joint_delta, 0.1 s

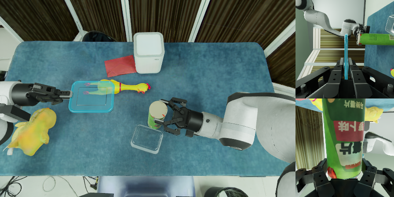R joints -1 14 -5 -152 98 87 -32, 405 -39 206, 23 97 7, -97 23 -2, 64. L joints -64 -81 96 -136 -6 111 146, 415 271 299, 4 -100 0, -1 0 -100, 9. Camera 193 3 840, 38 1 -93, 4 -100 1

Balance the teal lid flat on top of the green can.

R500500500500500499500460 L500500500500500500500492
